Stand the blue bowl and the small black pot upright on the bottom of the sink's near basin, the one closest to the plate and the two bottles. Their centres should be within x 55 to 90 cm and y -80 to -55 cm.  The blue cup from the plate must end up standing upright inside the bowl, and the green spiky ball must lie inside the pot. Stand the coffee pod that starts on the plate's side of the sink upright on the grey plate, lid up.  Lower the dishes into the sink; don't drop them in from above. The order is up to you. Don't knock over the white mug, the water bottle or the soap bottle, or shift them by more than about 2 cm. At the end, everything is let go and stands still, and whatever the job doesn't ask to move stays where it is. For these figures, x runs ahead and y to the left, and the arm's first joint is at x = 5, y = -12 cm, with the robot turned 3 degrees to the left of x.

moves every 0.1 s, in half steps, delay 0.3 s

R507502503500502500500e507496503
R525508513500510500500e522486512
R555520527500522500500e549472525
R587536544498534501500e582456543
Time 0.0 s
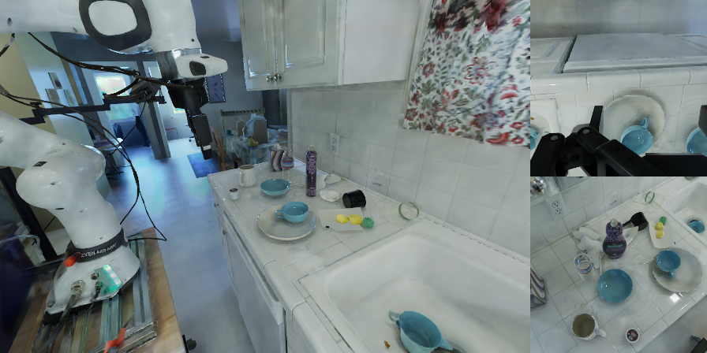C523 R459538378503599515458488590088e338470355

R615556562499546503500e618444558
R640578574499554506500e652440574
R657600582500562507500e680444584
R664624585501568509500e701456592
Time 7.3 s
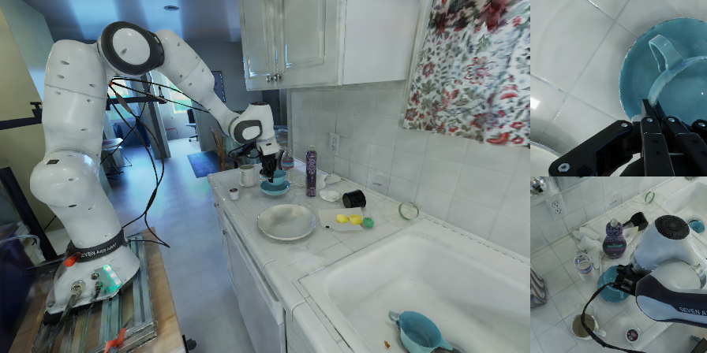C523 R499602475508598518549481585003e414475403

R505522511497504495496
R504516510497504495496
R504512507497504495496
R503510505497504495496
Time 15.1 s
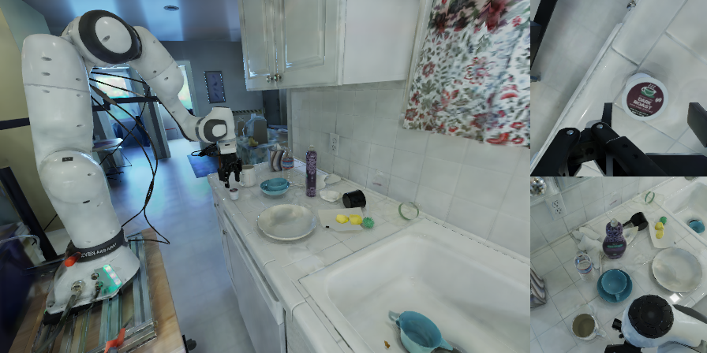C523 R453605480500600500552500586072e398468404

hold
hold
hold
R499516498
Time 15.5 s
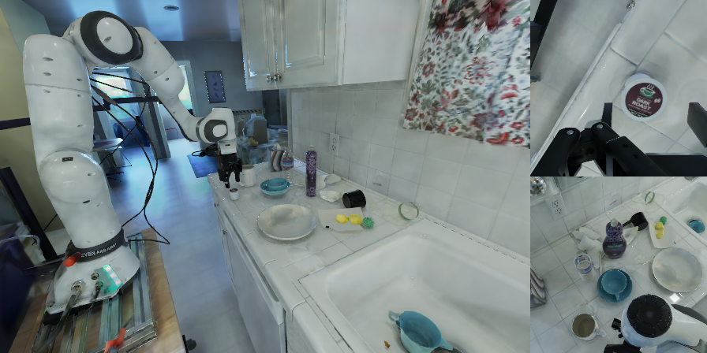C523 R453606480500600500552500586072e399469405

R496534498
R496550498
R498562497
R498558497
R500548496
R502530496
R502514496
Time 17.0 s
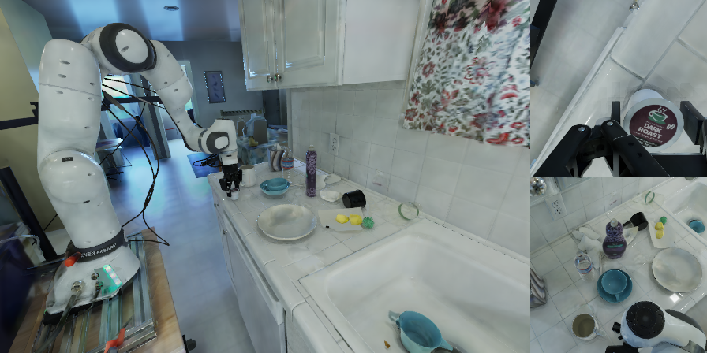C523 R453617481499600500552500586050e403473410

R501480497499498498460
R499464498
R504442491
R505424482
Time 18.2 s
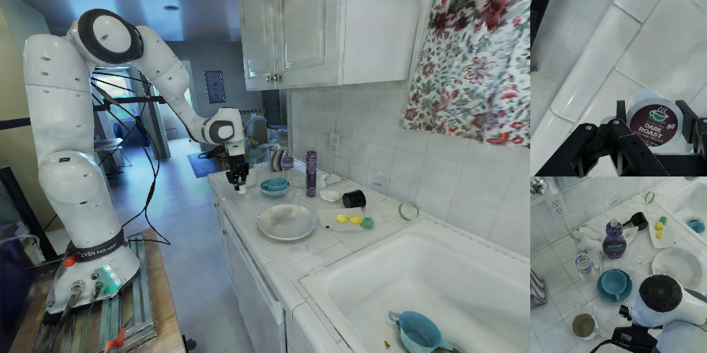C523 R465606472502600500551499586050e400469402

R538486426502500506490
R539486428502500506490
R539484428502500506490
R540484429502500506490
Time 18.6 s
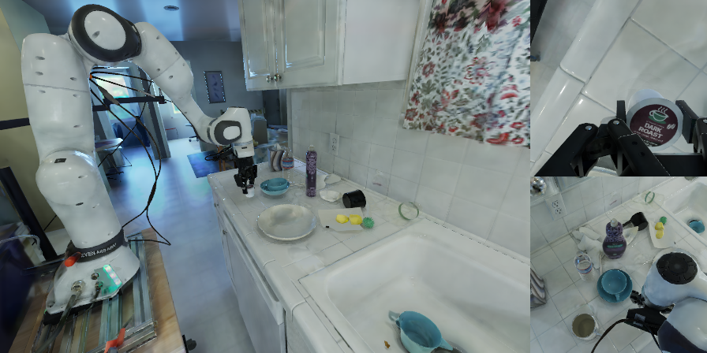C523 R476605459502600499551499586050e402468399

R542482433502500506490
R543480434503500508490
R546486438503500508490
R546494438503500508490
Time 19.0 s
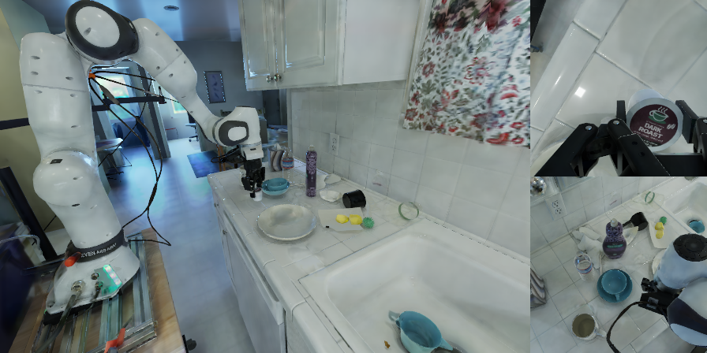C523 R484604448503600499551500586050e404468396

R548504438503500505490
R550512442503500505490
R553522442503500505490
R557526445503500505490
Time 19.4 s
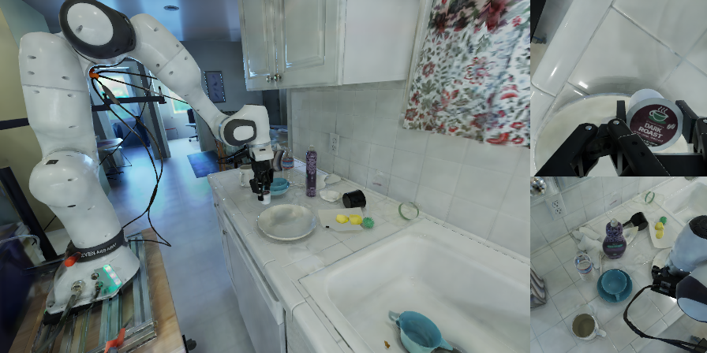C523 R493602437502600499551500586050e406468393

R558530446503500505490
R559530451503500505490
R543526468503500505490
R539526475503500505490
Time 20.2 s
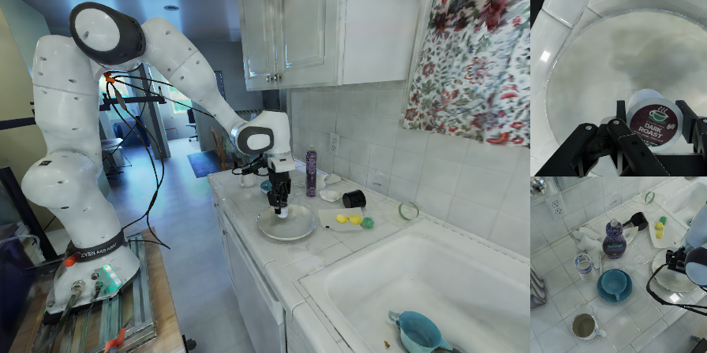C523 R506607420502600498551501586050e414472392

R513522499
R508524505
R505526508
R504528510
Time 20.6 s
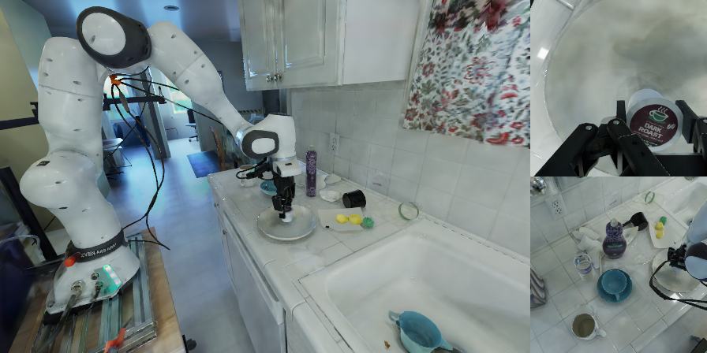C523 R510610417501600498551502586050e417474392

R505528508
R504526510
R504518510
R504512510
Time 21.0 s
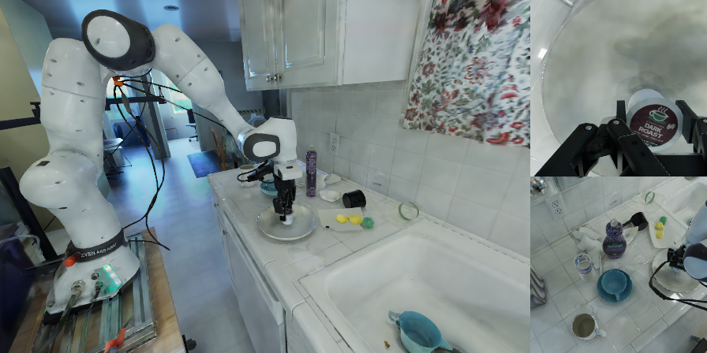C523 R510613416500600497551502586050e419475392

R505508511
R505506511
R504508510
R503508508
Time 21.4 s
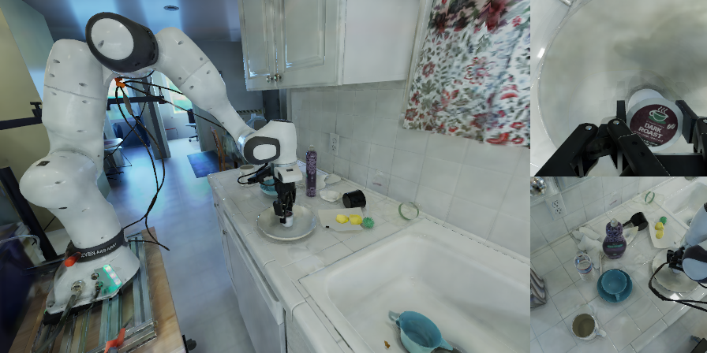C523 R510614416500600497551502586050e420476393

R502506506
R502504503
hold
hold
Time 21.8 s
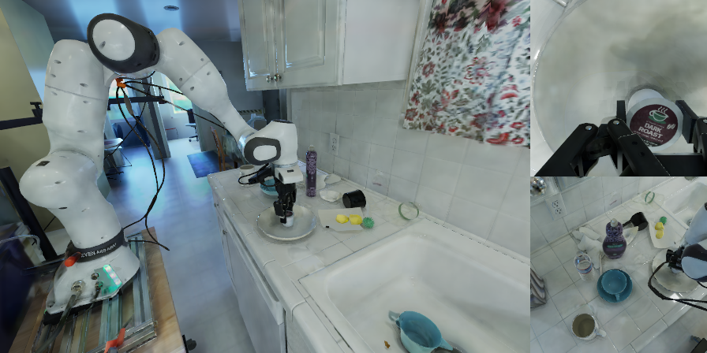C523 R510615417500600499551501586050e421476393

hold
hold
hold
R497498499500500500524
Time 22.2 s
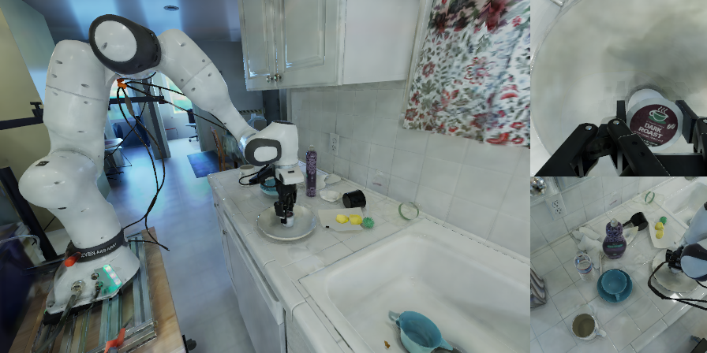C523 R511615418500600500551500586050e421477393

R497496499500500500524
R497480499500500500524
R497464499500500500517
R497432499500500500508
R492404498
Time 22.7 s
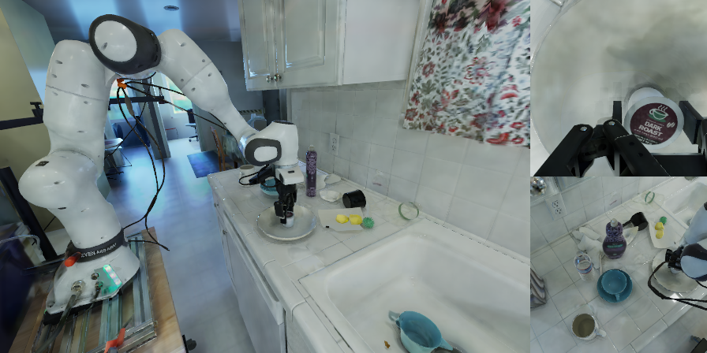C523 R511615418500600500551500586061e421477393

R482404516501498502500
R472416534504496502500
R463446557510492501486
R456474573514488500486
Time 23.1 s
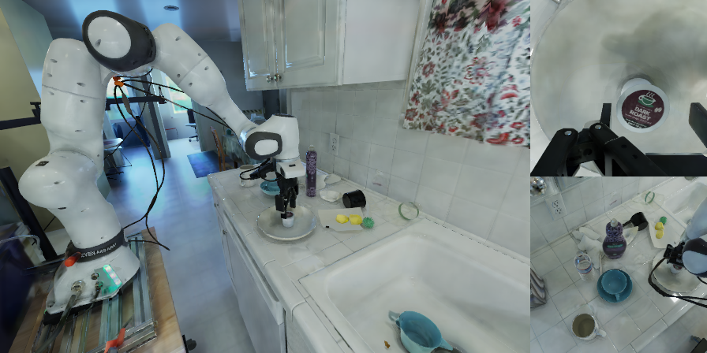C523 R513606419501600501551498586074e418474392

R451492579519486500488
R454502580522484498500
R457502577526482493500
R459502576530480491500
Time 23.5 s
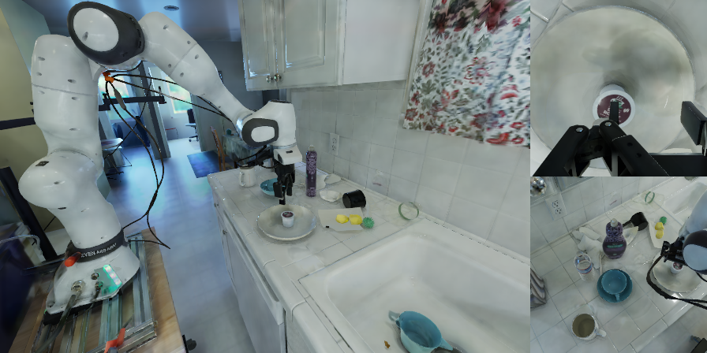C523 R510600428502600507547493588060e414471391

R461502572530480488500
R461500570529480486500
R464500570525480484500
R465502568522482486500
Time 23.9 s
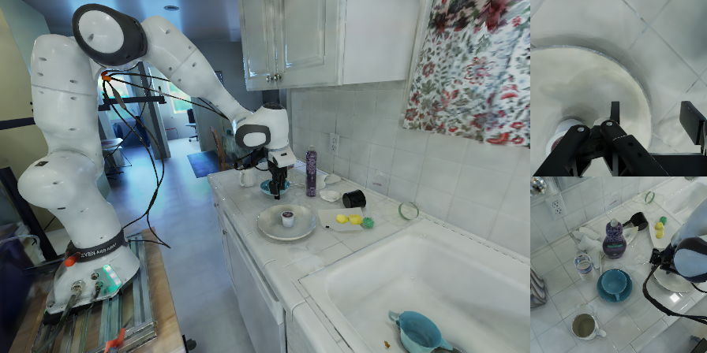C523 R506601443503597522538478590060e413471392

R472502546514488489500
R477506538511492491500
R483510532509494492500
R484512531508494495500
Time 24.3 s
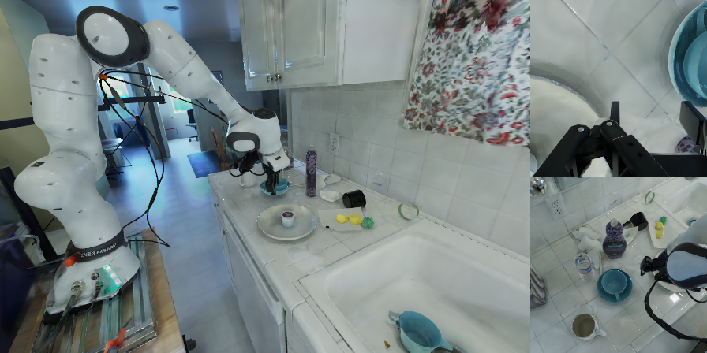C523 R501601456507592538527461588060e413471392

R487512527507494496500
R490512518504496495500
R493510514
R494512513
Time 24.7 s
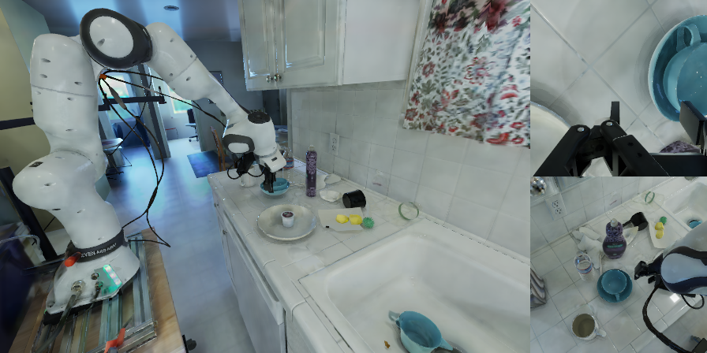C523 R500602462509590543523456587060e414472393

R494512513502498499500
R495512515
R496512517
R499510513
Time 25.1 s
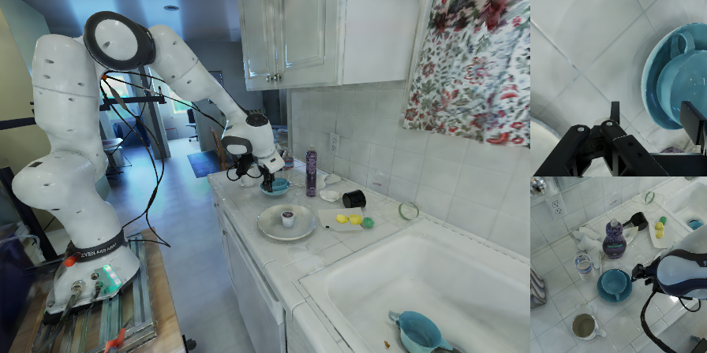C523 R499603465510589545520454586060e415472393

R501508509
R502506506
R502504503
R502504503
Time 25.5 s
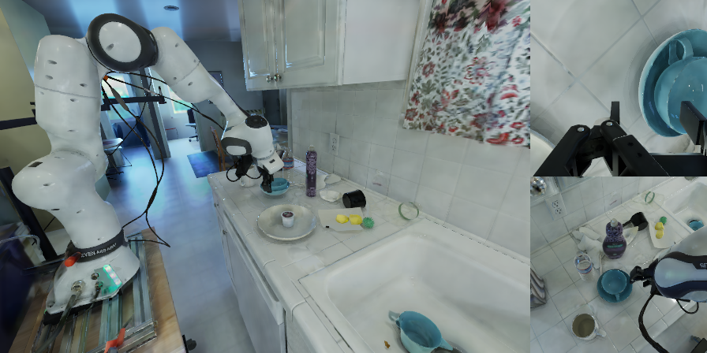C523 R498604466510589545520454586060e415473394

R502504503
R501504502
hold
hold
hold
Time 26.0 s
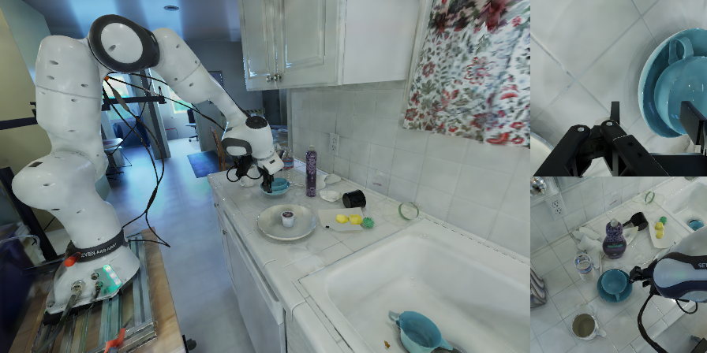C523 R498604467510589545520454586060e416473394

hold
hold
R498506504502500499463
R498514504500500500463
R498522504500500500466
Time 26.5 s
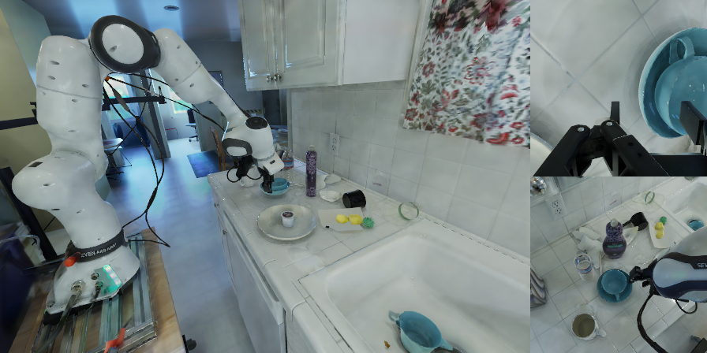C523 R498604467510589545520454586060e416474394

R499528506500500500476
R502540515500500500486
R506550525
R510552527
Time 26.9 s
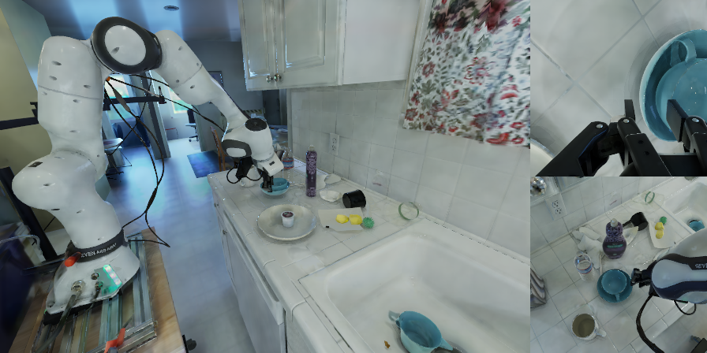C523 R498606467510588546520453586031e417474395

R510550527
R510536520
R509520513
R507508507
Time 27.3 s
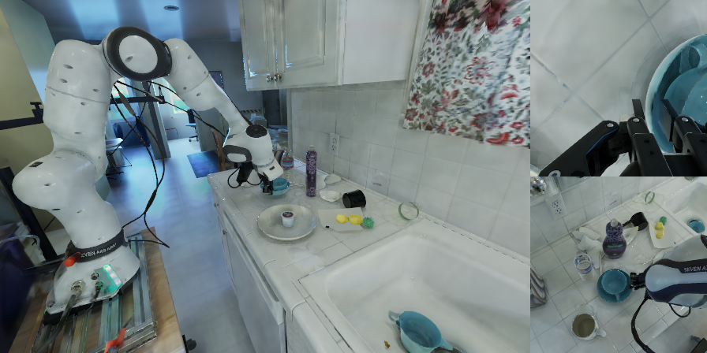C523 R498613470510589545520454586022e422478396

R505500504
R503496501502500499477
R500496500500500500477
R500496500500500500480
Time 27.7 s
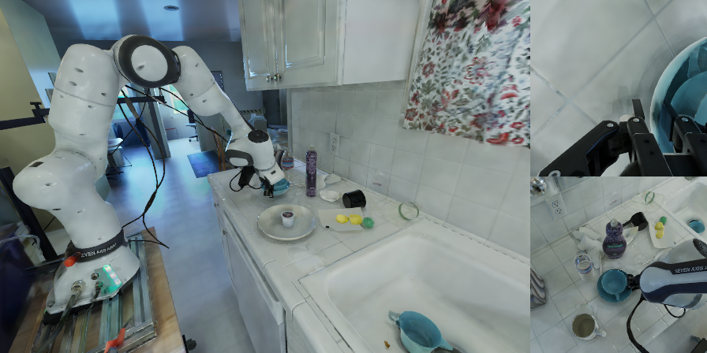C523 R499616472510589545520454586022e424481398

R501496497500500500490
R499496498
R498496497
R498480497
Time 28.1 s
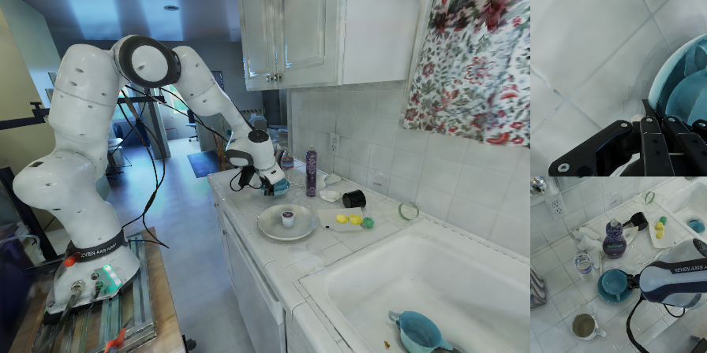C523 R499616472510588546520453586004e424481398

R500464496
R504438483
R507418470
R501430468
R493450471
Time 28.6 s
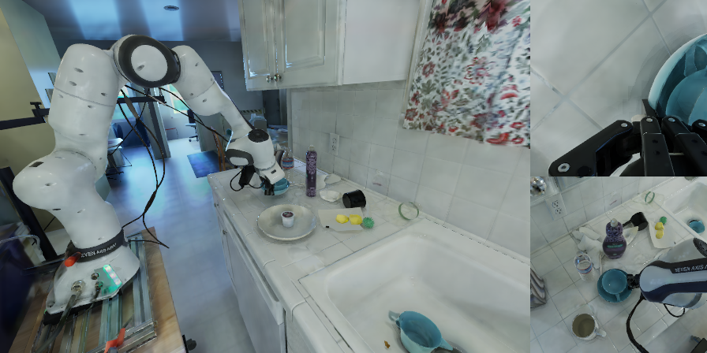C523 R499615472511588546520453586003e424480397

R482474476496500505496
R478490481496500505496
R479496482497500507496
R483494485497500507496
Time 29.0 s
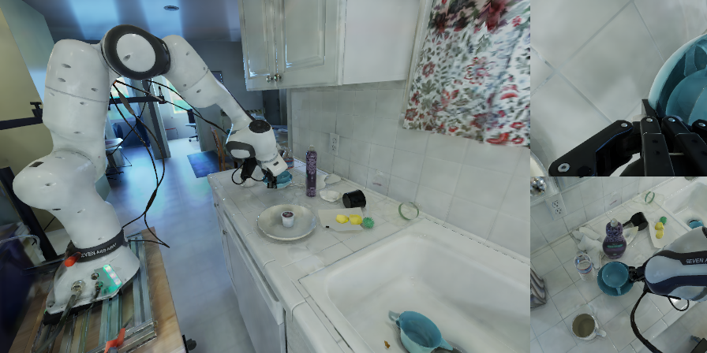C523 R503606471513587547518451585003e420477396

R487490487
R492490488
R496492493
R498496497
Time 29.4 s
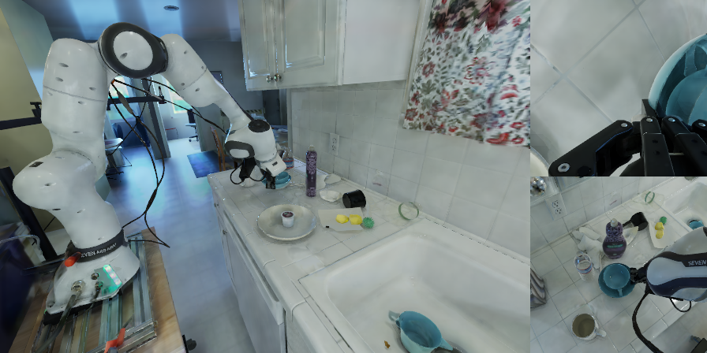C523 R501607469511588546519453586003e419476395

hold
hold
R502504503
R502504503
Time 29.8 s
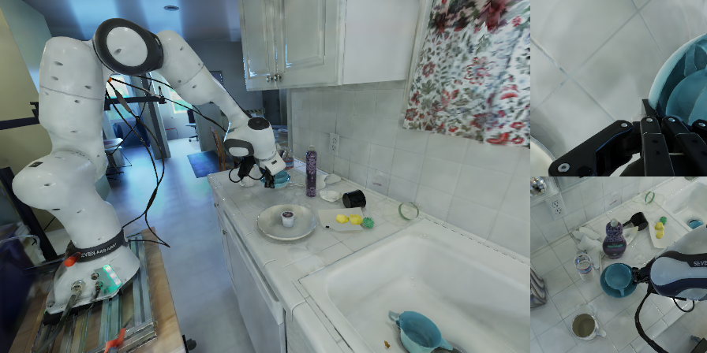C523 R500605468510588546520453586003e417475395

R502504503
R502504503
R502504503
R502504503
R502504503
R502504503
R502502503
R502502503
R502502503
R504500502
R505500504
R505500504
R515494476499502498496
R524488449
R533484425499506498496
R537480405498512501496
R532476399498518501496
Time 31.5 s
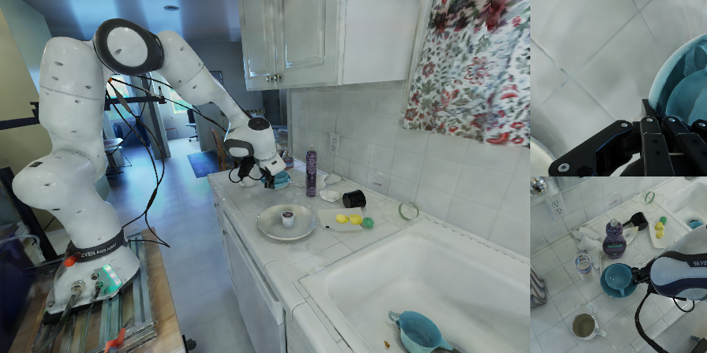C523 R501605467510588545521453586003e418475394

R528472399498522501496
R520474402497528502496
R516474402498532504496
R514476403498534504496
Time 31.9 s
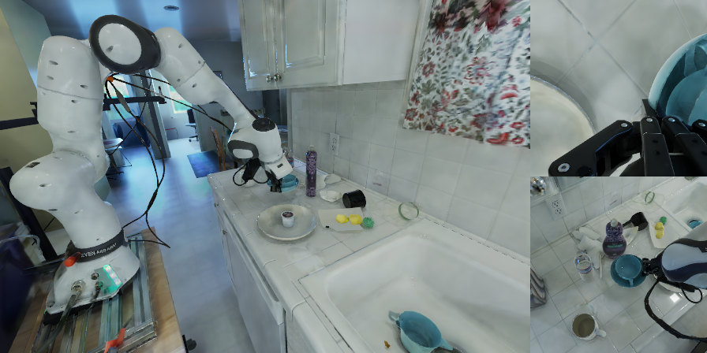C523 R509604453515589543528454584003e418474391

R516476402498536504496
R519478400495538503496
R520480402495538503496
R523482402495540503496
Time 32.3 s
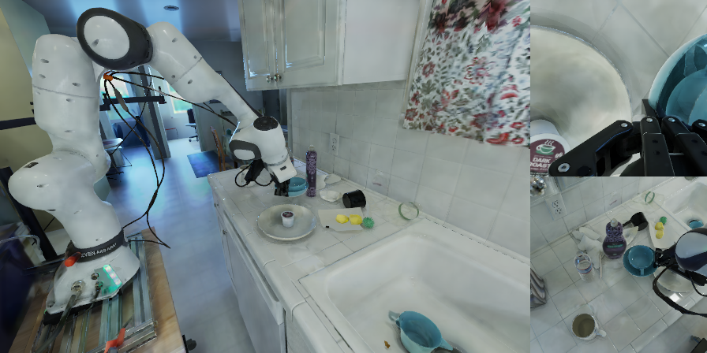C523 R514603440519590540541456580003e417473388

R523482402495540503496
R519484412494538502496
R521484413494540502496
R523484414494542502496
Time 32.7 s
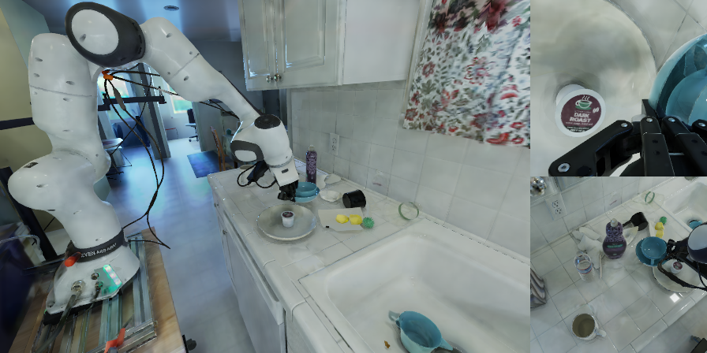C523 R520602426524591534557458571003e416472386

R528484413495544503496
R532484413497546502496
R538486414497548502496
R542488416497550502496
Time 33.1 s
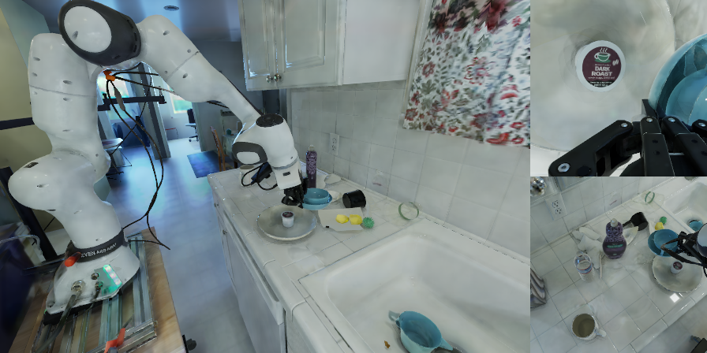C523 R524601415528592527569461561003e416472385

R547494418497552502496
R551502420497552502496
R555510422497552502496
R556516421495552503496
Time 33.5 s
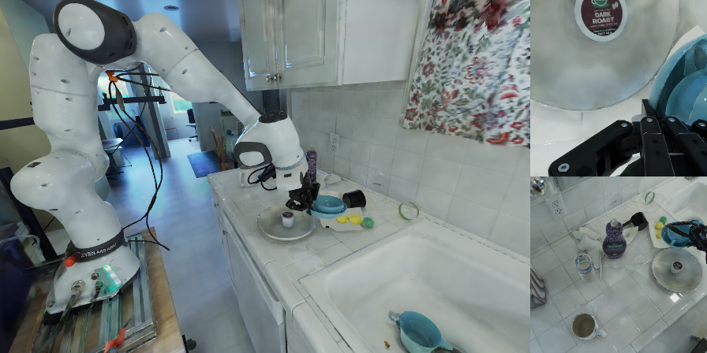C523 R530599399531593517584464541003e417472385

R558522423495552503496
R558524423498552504496
R556530424498552504496
R556532424499552506496
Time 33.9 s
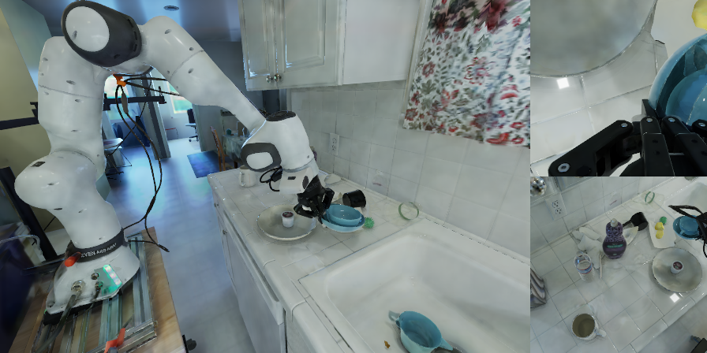C523 R536600388533594508592466521003e420475386

R556538424499552506496
R555542427499552506496
R554548428499550506496
R550552430499550506496
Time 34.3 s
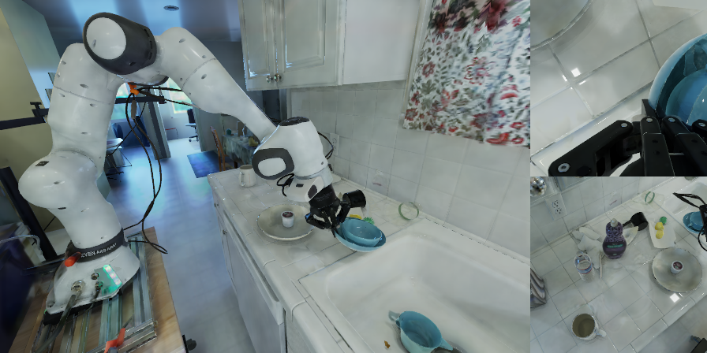C523 R544605375532595498595468493003e428481389

R548556431500548504496
R547560432499548503496
R545564433501546502496
R543568434504546502496
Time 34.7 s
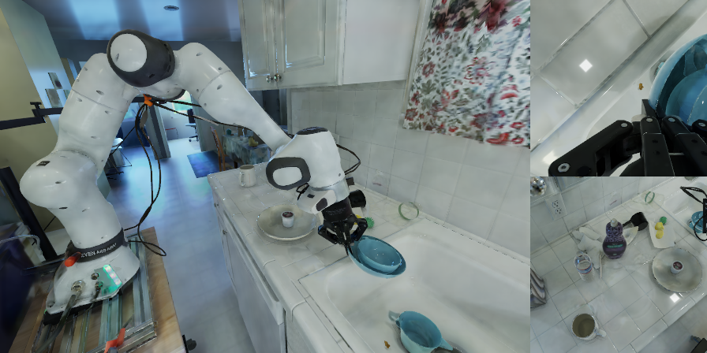C523 R549611365528596491592470473003e434489392

R539558446504538502496
R538560445506536501496
R540562444504538500496
R537564443506538498496
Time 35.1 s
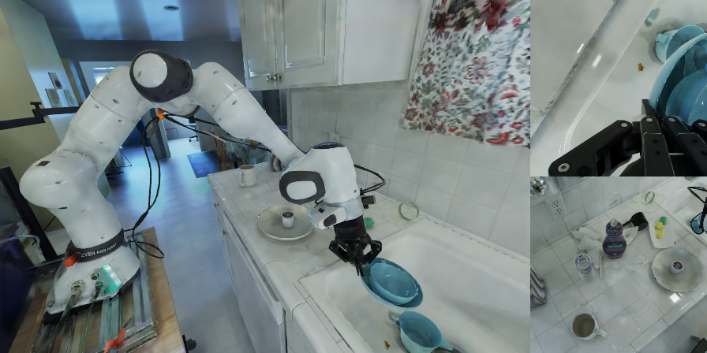C523 R554620354524596484584472453003e441499393

R538570440506538501496
R538574440506538501496
R539576439507536500496
R541578441506536498496
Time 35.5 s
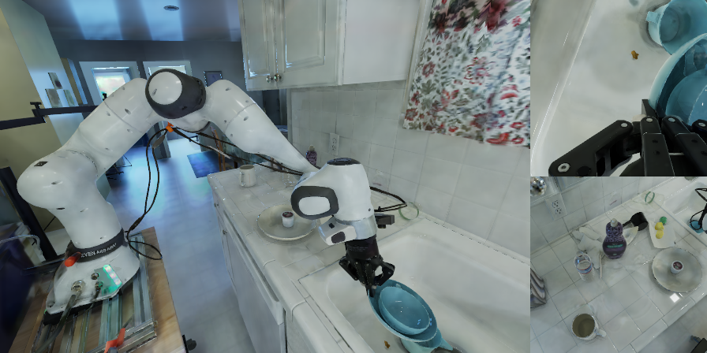C523 R558630345519596480573473437003e448511391

R539582442506534498496
R537580446506534498496
R531560463506524498496
R529556474506520498496
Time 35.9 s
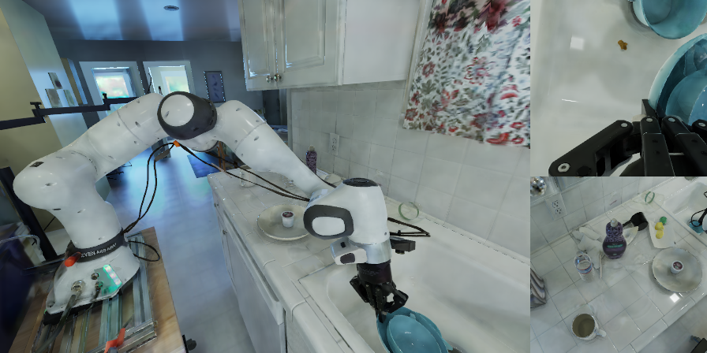C523 R561639336515597479562474426003e452522387

R525552484506516498496
R523550488506514498496
R519546488506512498496
R517540489505510497496
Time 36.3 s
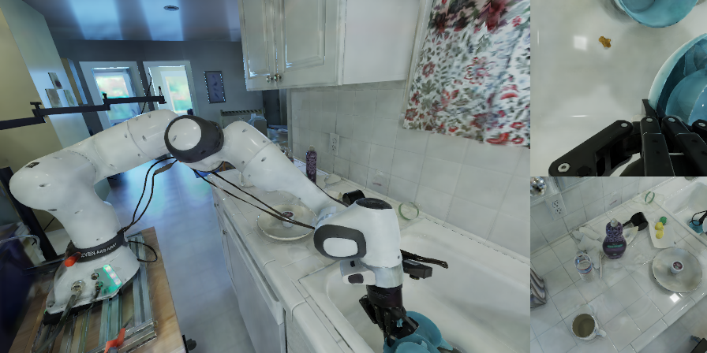C523 R563649329512597477552475419003e455535381

R513534494505508497496
R511528498505506497496
R510524501506504498496
R508522502506504498496
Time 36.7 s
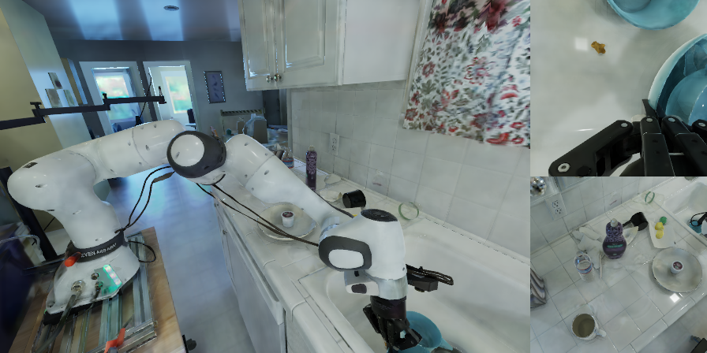C523 R564655328511597477549475417003e455541378

R507522500506504498496
R506522501504502500496
R506516501
R504512502506502498496
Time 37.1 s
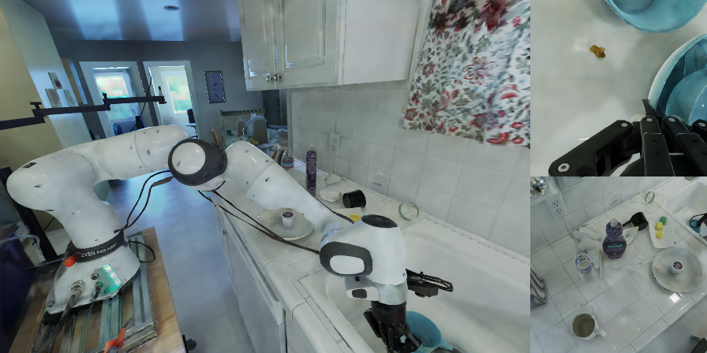C523 R565658328511597477548475416003e455545377

R504506500506504498496
R504502500506504498496
R503502501506504498496
R503502501506504498496
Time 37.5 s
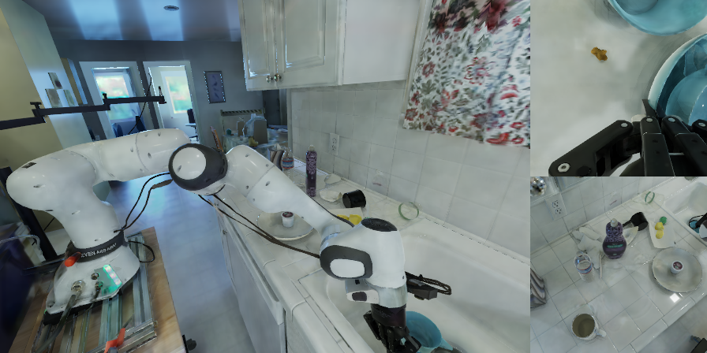C523 R565660328511597477549475416003e455547376

hold
hold
hold
hold
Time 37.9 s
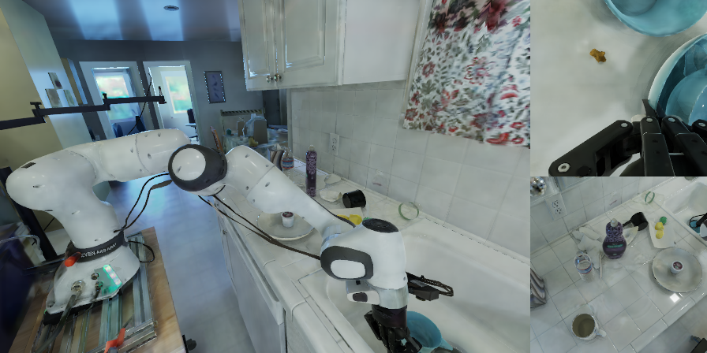C523 R566660328511597478547476415003e455548375

hold
hold
hold
hold
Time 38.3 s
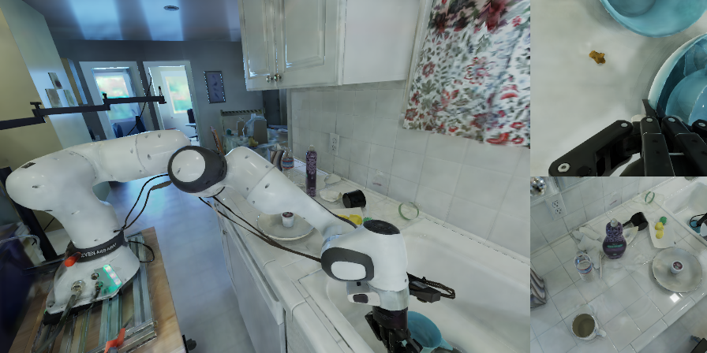C523 R566660327511597479546476415003e455548375

R498500504498498501515
R496500505498498501515
R496500505498498501515
R496500505498498501512
R494484509
